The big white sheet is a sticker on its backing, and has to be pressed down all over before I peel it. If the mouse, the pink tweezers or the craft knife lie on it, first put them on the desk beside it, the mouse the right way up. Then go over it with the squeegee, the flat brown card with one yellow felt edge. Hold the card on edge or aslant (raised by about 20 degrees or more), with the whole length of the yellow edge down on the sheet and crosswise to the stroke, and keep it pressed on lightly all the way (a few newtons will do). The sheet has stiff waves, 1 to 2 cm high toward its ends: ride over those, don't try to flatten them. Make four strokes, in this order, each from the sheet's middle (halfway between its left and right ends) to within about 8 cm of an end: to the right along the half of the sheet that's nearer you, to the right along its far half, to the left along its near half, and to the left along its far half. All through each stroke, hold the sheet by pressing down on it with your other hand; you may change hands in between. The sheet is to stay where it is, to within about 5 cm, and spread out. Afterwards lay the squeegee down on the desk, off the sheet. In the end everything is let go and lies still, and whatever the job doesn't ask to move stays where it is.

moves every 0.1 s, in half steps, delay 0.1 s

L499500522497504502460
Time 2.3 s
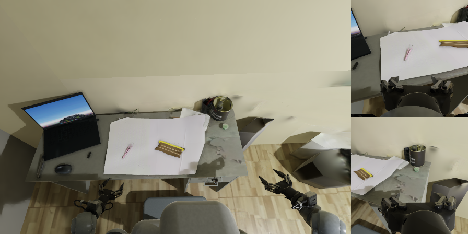C561 R615745306469560574593502537090e609708163 L417782303520560577597500475089e414735163

L498500546492508502460
L496498589487514506470
L495500618483518506489e250394666
L493510626478522511500
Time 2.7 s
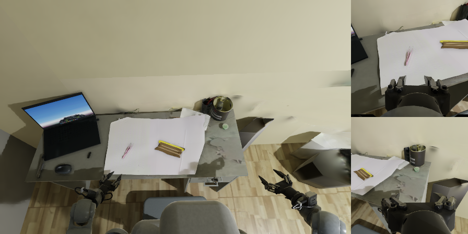C561 R615745306469560574593502537090e609708163 L418780319525567570594499467050e392729182

L487516625477520512500
L493532612484514508500e400360706
L496548598491508508500e443234752
L496556551492504507500
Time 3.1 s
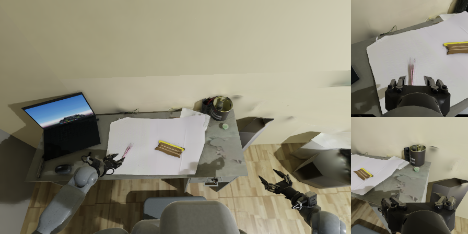C561 R615745306469560574593502537090e609708163 L420784342531574560590498456050e365701222

L490552530494502509500e514368642
L493538504493500504500
L497514499
hold
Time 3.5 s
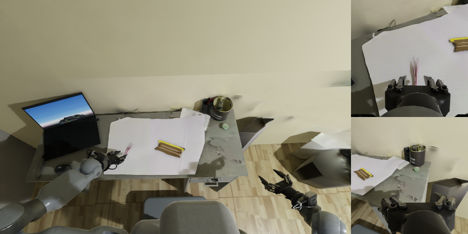C561 R615745306469560574593502537090e609708163 L419791346529577557590499456050e364679243

hold
hold
L497504499
L498508497
L499510494
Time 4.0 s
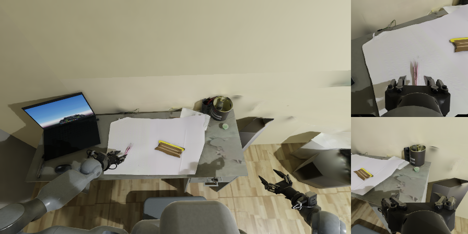C561 R615745306469560574593502537090e609708163 L419791346529577557590499456050e364679243

L499510494
L500512493
L499514491
L498510492
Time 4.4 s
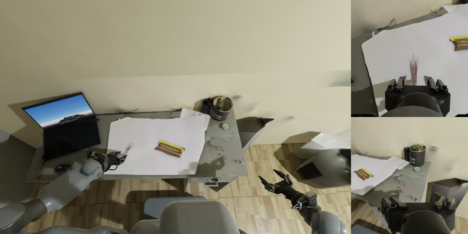C561 R615745306469560574593502537090e609708163 L419793345529577558590500456050e364679244

L500510496
L502512499
L501512502
L500506504
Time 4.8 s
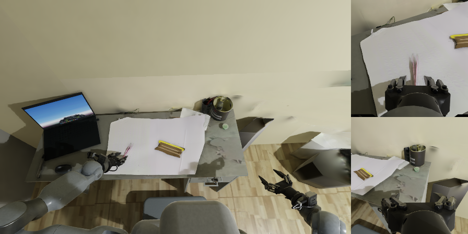C561 R615745306469560574593502537090e609708163 L419795345529577557590499456050e364679245

L500506504
L503508505
L503508505
L500506504
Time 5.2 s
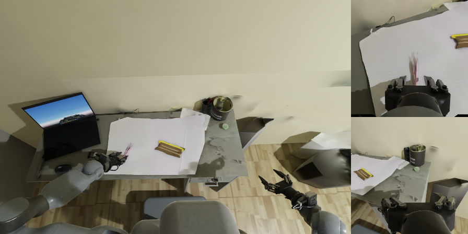C561 R615745306469560574593502537090e609708163 L420796346529577557590499456050e365678248

L500506504
L500506504
L503508505
L503508505
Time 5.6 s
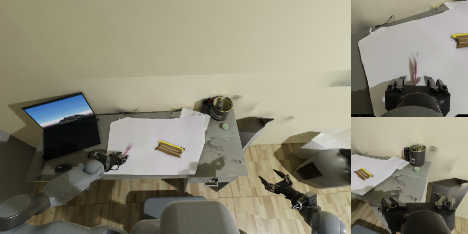C561 R615745306469560574593502537090e609708163 L420797347529577557590499456050e366678251

L502506503
L500506504
L501506506
L501508506
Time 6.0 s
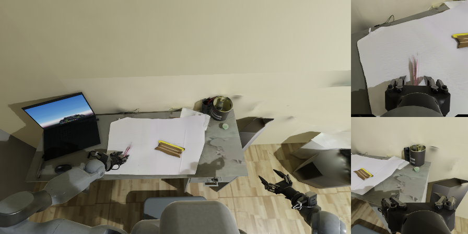C561 R615745306469560574593502537090e609708163 L420798348529577557590499456050e366677253

L501508502
L500500500
L500500500
hold
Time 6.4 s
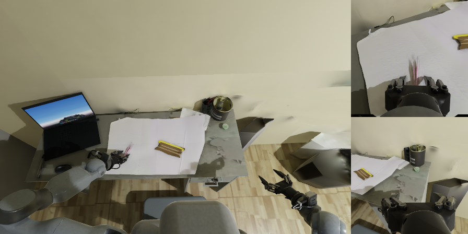C561 R615745306469560574593502537090e609708163 L421798349529577558590500456050e367677254

hold
L499502498500500500460
L499502498502500499460
L501502497500500500460
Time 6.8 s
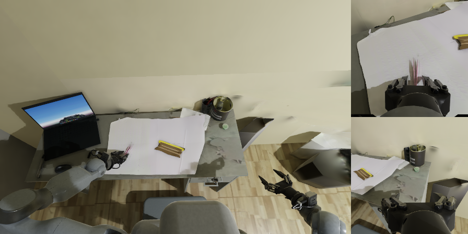C561 R615745306469560574593502537090e609708163 L421798349529576558590500456021e367677254

L501502497500500500479
L500500500500500500493
hold
hold
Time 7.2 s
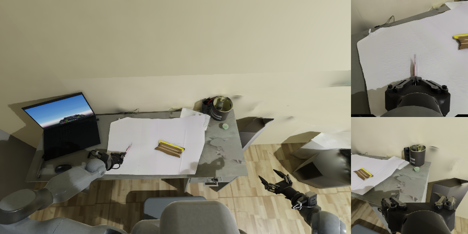C561 R615745306469560574593502537090e609708163 L421798349529576558590500456004e366677253

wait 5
L500476500
L500450500
L483418527502492499497
L462402549502486499497
L434430584504476500497
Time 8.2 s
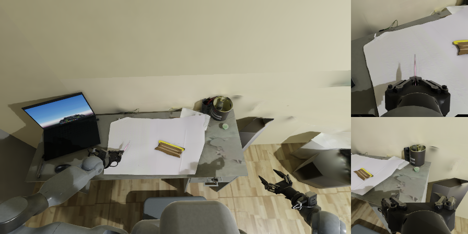C561 R615745306469560574593502537090e609708163 L417786352526578558592499460004e366676250

L414466604504466500497
L401494607501464502497e520488567
L399498608501466502497
L398498609501466502497
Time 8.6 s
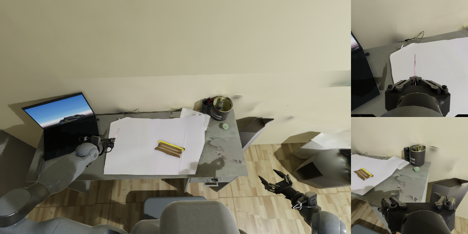C561 R615745306469560574593502537090e609708163 L400782372512577563599499483004e369673258

L398498609501466502497
L398504609501464502497
L397510607501464502497
L423546577502474503497
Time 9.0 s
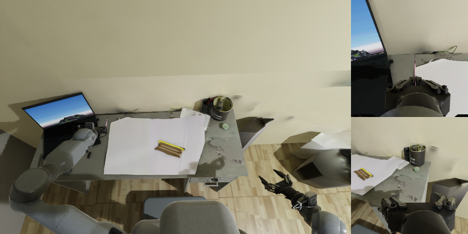C561 R615745306469560574593502537090e609708163 L382783394496577564600498508004e377675274

L446580549502484503497
L473582517498492501497
L485552507e508540516
L497518507e498522501
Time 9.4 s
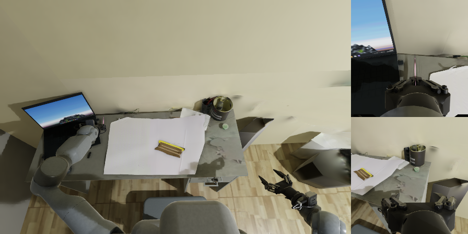C561 R615745306469560574593502537090e609708163 L375797400490577563599500515004e382683284

L499504503
L494498501
L496498500
hold
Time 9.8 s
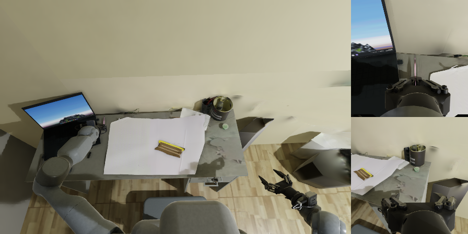C561 R615745306469560574593502537090e609708163 L375797400491577564599500515004e382685284

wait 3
L498502501
hold
L500504500
L503506501
L503508501
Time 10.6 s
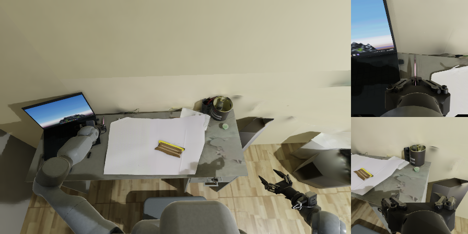C561 R615745306469560574593502537090e609708163 L375798400490577564599500515004e382685284

L503508501
L502508503
L502508503
L504508502
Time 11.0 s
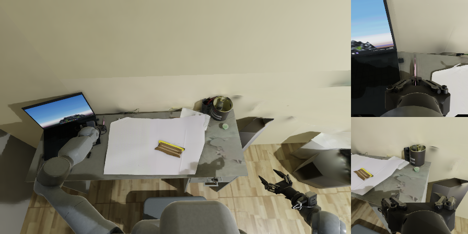C561 R615745306469560574593502537090e609708163 L375800400490577564599500515004e382686285

L503508501
L500500500
L500500500
hold
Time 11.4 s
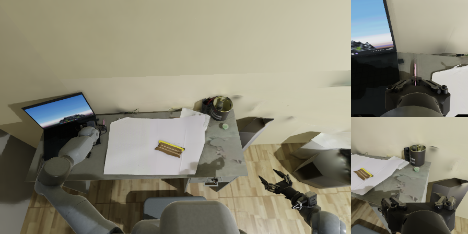C561 R615745306469560574593502537090e609708163 L375800400490576564599500515004e383686285

hold
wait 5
L500500500500500500524
L500500500500500500524
L500500500500500500519
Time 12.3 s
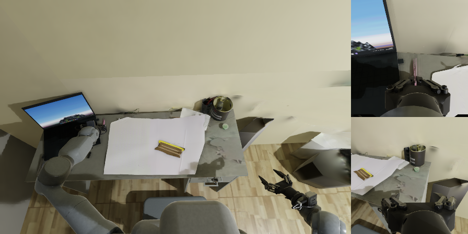C561 R615745306469560574593502537090e609708163 L375800400490576564599500515021e383686285

L500500500500500500505
hold
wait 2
L502480487
L503460475
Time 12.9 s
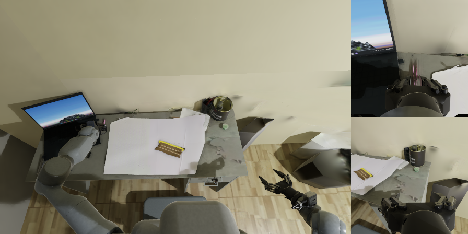C561 R615745306469560574593502537090e609708163 L375799400490577564599500515026e381684282

L525430452499508503540
L548414436498516504540
L596438442494538506540
L631474453490556511534
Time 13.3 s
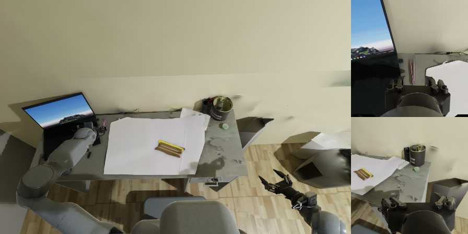C561 R615745306469560574593502537090e609708163 L382784389495577563600504502067e376676274

L642496456487564513522
L637496459488564514511
L633496461488562514500
L635496460486562516500
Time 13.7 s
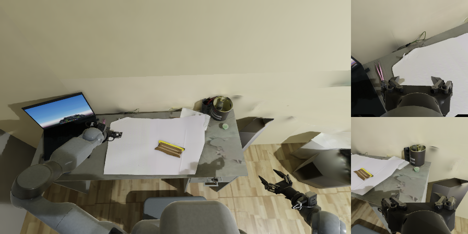C561 R615745306469560574593502537090e609708163 L410784381514584553589512456088e379668276

L631494462488562514500e541468541
L630496460488562514500e549468545
L632496459488562514500
L634492463489562516500
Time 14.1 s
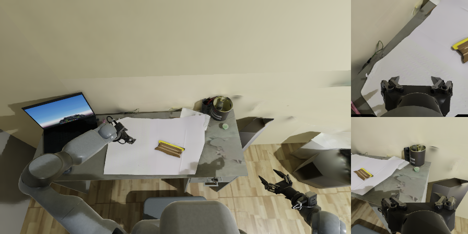C561 R615745306469560574593502537090e609708163 L436784372525590535559515420088e390661285

L633494464490562515500
L633494464489564513500
L631494462488564514500
L629496466488562514500
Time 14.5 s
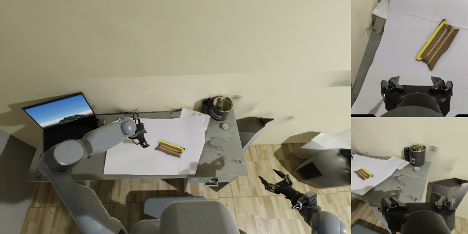C561 R615745306469560574593502537090e609708163 L463783364526596514515510402088e409656297

L630498468489562513500
L629500466490562515500e601516546
L610526473491548512500e580542543
L594552478492534507500
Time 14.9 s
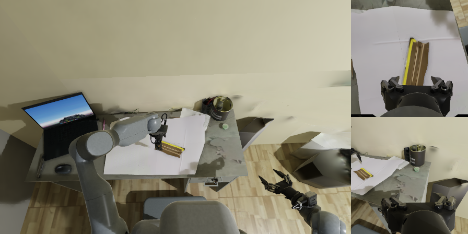C561 R615745306469560574593502537090e609708163 L488784357518598497472502404088e428657306

L550556486497518502500
L523542495e499550517
L500520504e482534509
L506506499
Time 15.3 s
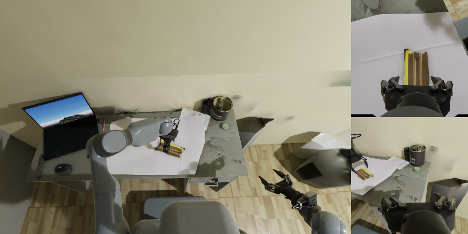C561 R615745306469560574593502537090e609708163 L494793355516599494465500406088e434665311

L505498501
hold
hold
hold
hold
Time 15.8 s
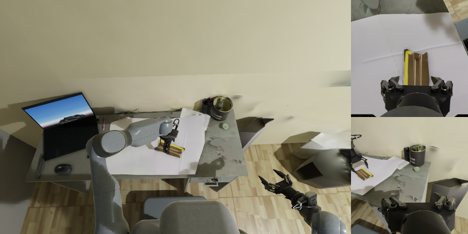C561 R615745306469560574593502537090e609708163 L494793356516599494465500406088e433666311

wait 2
L502504499
L503508498
L504510495
L502506496e483524503
L504506495e479528504
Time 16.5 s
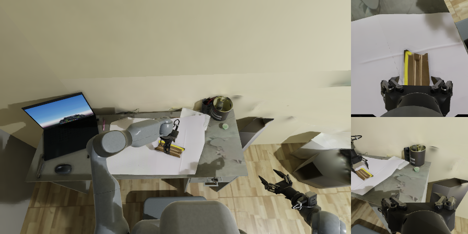C561 R615745306469560574593502537090e609708163 L495794356516599495465501406088e433668311

L508508493
L508508493
L502506496
L502508496e488522503
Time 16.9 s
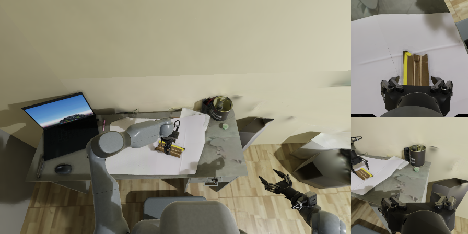C561 R615745306469560574593502537090e609708163 L496796355516598494465500406088e430671312

L503510498e486528504
L506512494
L503506498
L500506500
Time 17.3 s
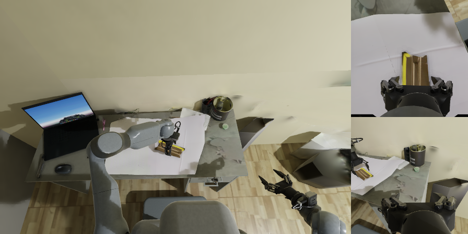C561 R615745306469560574593502537090e609708163 L496797354516598494465500406088e429675312

L501508502
L500508500e491522501
L501508502e489524502
L502508499
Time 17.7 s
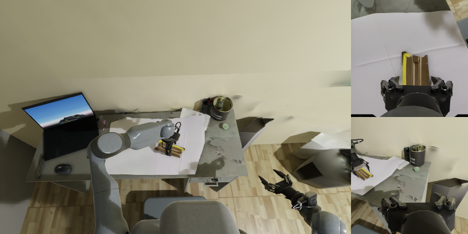C561 R615745306469560574593502537090e609708163 L497799354516599494465500406088e429677312

L500508500
L498508501
L501508502
L501508502
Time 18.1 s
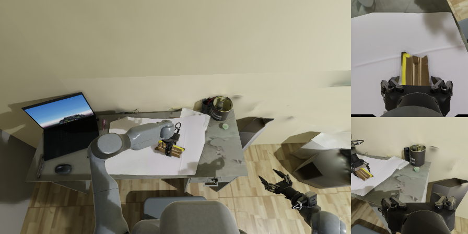C561 R615745306469560574593502537090e609708163 L497800354516598494465500406088e428679313

L500500500
L500500500
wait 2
L500502500497500502500
L500504500492500502500
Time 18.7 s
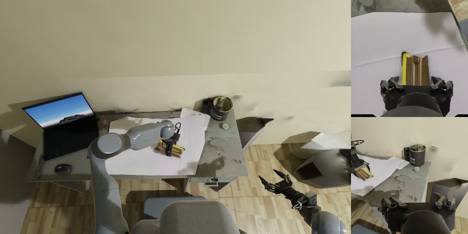C561 R615745306469560574593502537090e609708163 L497800354516599493465499406089e429679313

L500504500490500503500
L497508499490500503500
L500500500500500500500
L500500500500500500500
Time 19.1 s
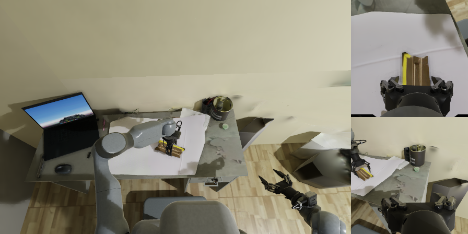C561 R615745306469560574593502537090e609708163 L498800354515598490465496406089e431680314

L498498497
hold
L497498499
L497496499
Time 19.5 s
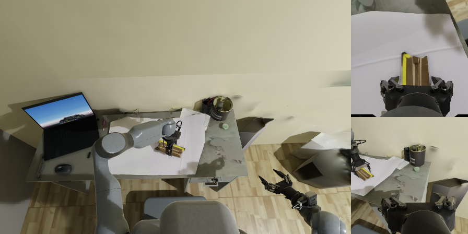C561 R615745306469560574593502537090e609708163 L497800354515598489465495407089e431679314

L497496499498500501460
L497498499500500500460
L499500498500500500460e495506499
L498500497498500501460
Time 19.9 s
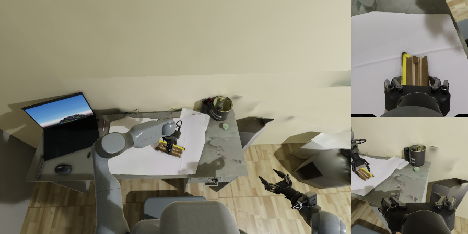C561 R615745306469560574593502537090e609708163 L497799354515598490465496407076e431679313

L498500497498500501460
L499502498500500500460
hold
hold
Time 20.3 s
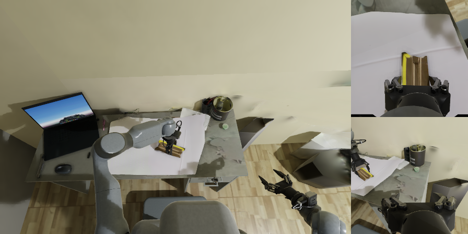C561 R615745306469560574593502537090e609708163 L497799354515598489465495407076e431680313

hold
hold
R474502507499498503460 L499478498
R447504516496498505460 L499456498
R406506527494496509460e523470512 L500408504498494497490
